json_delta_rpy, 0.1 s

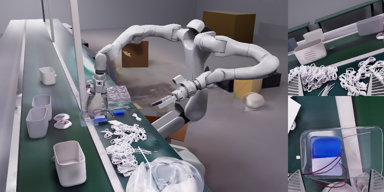R 631 -93 83, 11 -8 -99, 97 -20 12, 119. L 367 265 200, 93 1 -36, -10 -95 -30, 119. Camera 959 1686 819, -32 -88 -34, -94 34 0

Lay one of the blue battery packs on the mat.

{"right": {"position": {"x": 2.2, "y": 0.6, "z": -0.5}, "grip": 1.00}}
